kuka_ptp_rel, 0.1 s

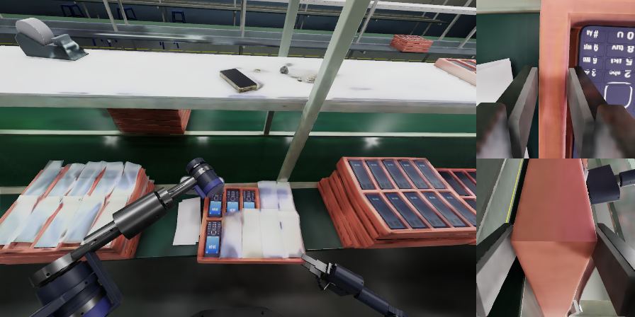R joints 96 -51 -150 -70 -150 47 94, 351 -255 22, 55 84 0, 0 0 100, 45. L joints 40 96 -47 -50 -18 82 -50, 619 116 50, 26 -1 -97, -5 -100 0, 18. Camera 203 37 754, 67 -8 -74, -6 -100 5

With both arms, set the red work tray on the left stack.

R: PTP_REL {A1 -0.35, A2 0.55, A3 0.46, A4 -1.33, A5 0.15, A6 -0.78, A7 -0.21}
R: GRIP(37.0)
L: PTP_REL {A1 -0.17, A2 -0.14, A3 -0.08, A4 -0.67, A5 -0.16, A6 0.74, A7 -0.05}
L: GRIP(10.2)
